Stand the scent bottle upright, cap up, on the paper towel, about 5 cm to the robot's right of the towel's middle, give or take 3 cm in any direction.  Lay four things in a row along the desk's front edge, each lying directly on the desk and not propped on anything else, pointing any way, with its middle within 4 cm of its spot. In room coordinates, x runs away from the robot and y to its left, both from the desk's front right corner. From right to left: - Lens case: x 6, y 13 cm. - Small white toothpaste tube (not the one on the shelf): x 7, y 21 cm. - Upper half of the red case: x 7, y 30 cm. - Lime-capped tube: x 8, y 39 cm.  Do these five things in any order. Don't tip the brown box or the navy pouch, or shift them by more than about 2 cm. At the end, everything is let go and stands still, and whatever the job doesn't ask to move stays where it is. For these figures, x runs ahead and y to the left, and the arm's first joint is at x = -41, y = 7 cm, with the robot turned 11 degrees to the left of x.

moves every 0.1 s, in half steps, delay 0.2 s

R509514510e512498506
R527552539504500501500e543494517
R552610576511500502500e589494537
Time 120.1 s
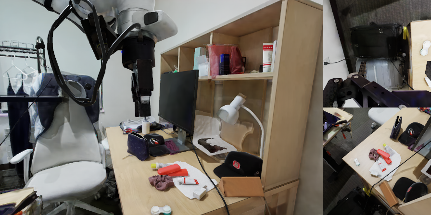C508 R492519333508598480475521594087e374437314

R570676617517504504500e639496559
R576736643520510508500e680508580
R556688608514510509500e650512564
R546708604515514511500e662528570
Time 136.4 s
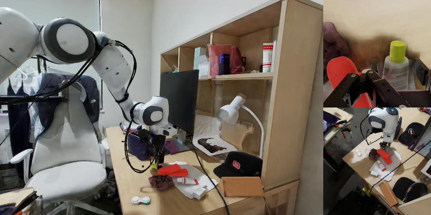C508 R499603436500600498477502597058e432472364

R502506502504496499460
R502506502504496499460
R500506500504496499460
R500506500502498500460
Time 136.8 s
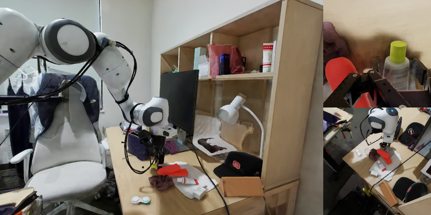C508 R499603437500600498476502597045e432472365

R498506498502498500464
R497506497500500500465
R497492497500500502465
R497478497
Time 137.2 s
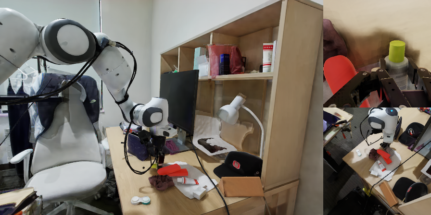C508 R499604437501600499475501597035e432472365

R495456497
R493436497
R483426498
R472422496
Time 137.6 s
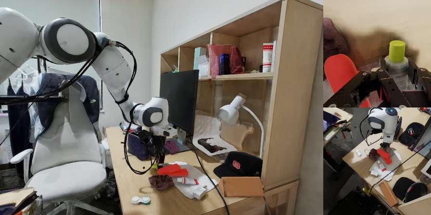C508 R500602437502600500475501597035e432471364

R472438496
R474456496
R479470497
R481480498
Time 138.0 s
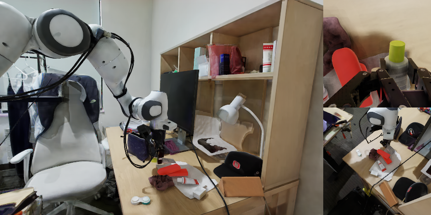C508 R499595437502600500475501597035e430467362

R484482500
R486480501
R488480501
R492482502
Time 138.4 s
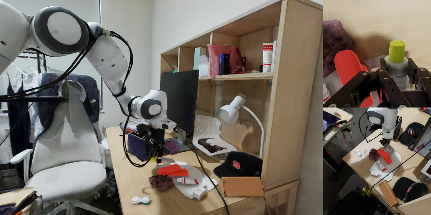C508 R498594436501600499474501597035e429466362

R494490501
hold
hold
R500506500
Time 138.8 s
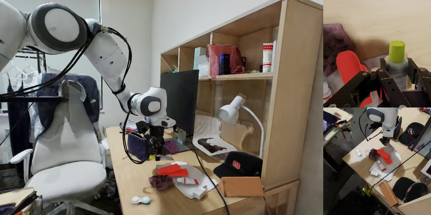C508 R497591437500600499475501597035e428465361

R500504502
R502504502
R503502503
R503502503
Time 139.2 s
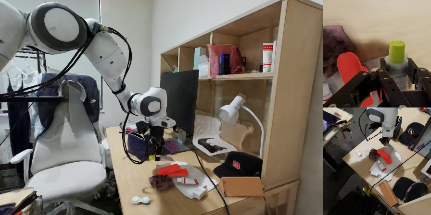C508 R496592436500600499475501597035e427464360

R503502503
R503502503
R503502503
R497476503502496498490
R490450502502490498490
R476412501502482498490
R462380496500476498490
R442378489498472500490
R429386484498472500490
R417416480498472500490
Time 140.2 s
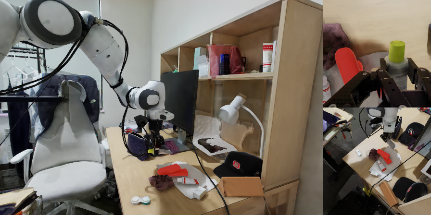C508 R493579439501600501469499595035e424459358

R409442478498474500490
R404466477496476501490
R401480478496476501490
R404494483498476500490
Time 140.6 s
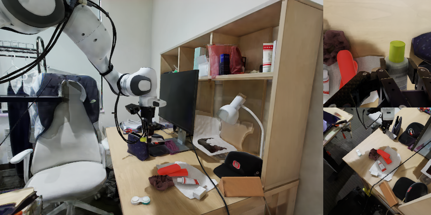C508 R482569439501600501460500592035e416452353

R408504490500476500490
R416522492502476498490
R423536493502476498490
R439556491502476498490
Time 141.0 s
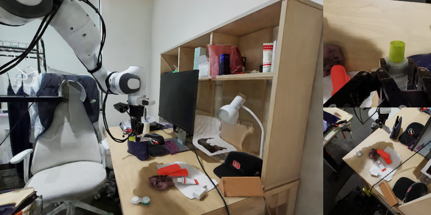C508 R468569439499600499452501588035e411449351

R455568492502476498490
R476578493502476498490
R491586496501476496490
R502594500501474496490
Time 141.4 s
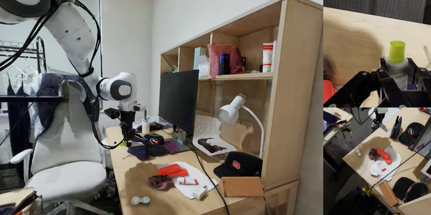C508 R458578438498600499445500583035e410449352

R507594503501474496490
R509572504501478496490
R513562503501480496490
R515552503501482494490
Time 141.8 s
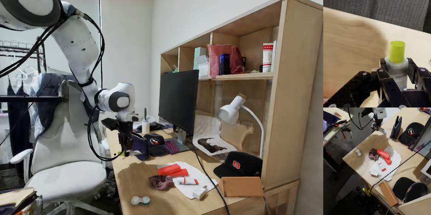C508 R456591437498600499439499579035e413452355

R517548502501482494490
R519544502501484494490
R519532502501486494490
R517528502501488494490
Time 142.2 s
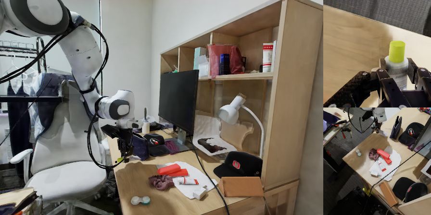C508 R456597437498600500435499576035e416455358

R517524502501488494490
R515524501501490494490
R514524499499490494490
R514526499499490494490
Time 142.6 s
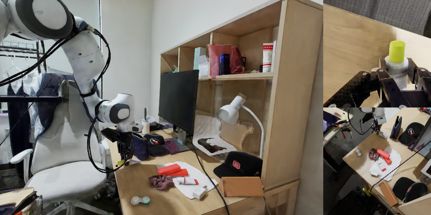C508 R456600437498600500435499576035e418457360

R514524499501490494490
R515520501501490494490
R515514501501492494490
R515510501499492494490
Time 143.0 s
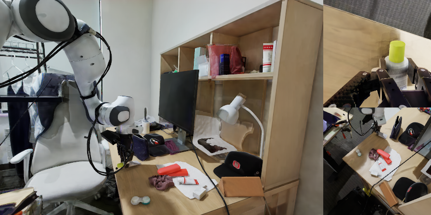C508 R456603437498600500434498575035e419458360

R515506501499490494490
R515506501499490494518
R515506501499490494518
R513506501499492494518
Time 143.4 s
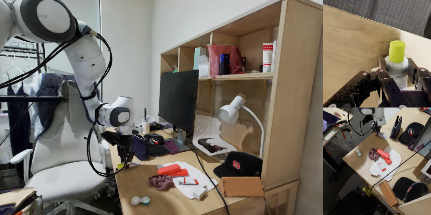C508 R456603437498600500434499575035e419458361

R511506502501496496512
R507504505
R503502503
hold
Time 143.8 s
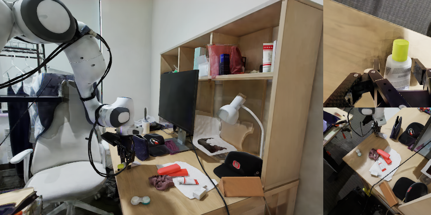C508 R458604437501600500432501573053e419458361

hold
hold
R500470502
R502442500
R521418493498502500500
